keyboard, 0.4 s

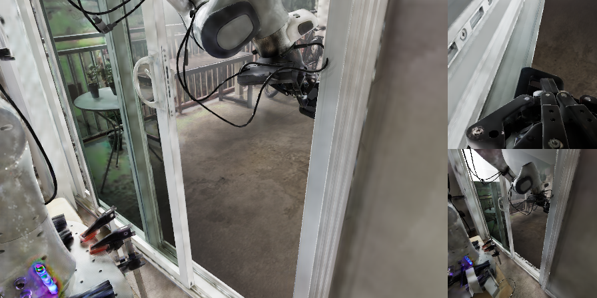R 189 237 704, 47 84 28, -74 20 64, 2. Camera 508, -1 46 89, 100 3 0

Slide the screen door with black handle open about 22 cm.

> d7 f1 w7
